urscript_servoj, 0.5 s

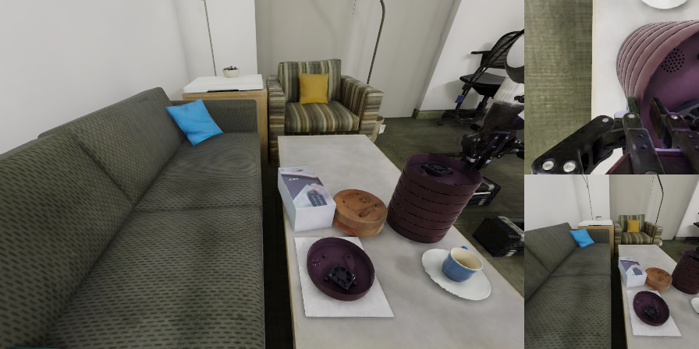R joints -21 59 6 -88 1 147 -10, 647 -172 230, -1 9 -100, 17 98 8, 18. Camera 264 472 547, 82 -13 -55, -17 -98 -3
servoj([-0.3647, 1.0232, 0.0983, -1.5415, 0.0097, 2.5635, -0.1698])
rq_move(204)

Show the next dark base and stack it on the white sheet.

servoj([-0.3613, 1.0579, 0.0929, -1.5167, 0.0052, 2.5888, -0.1702])
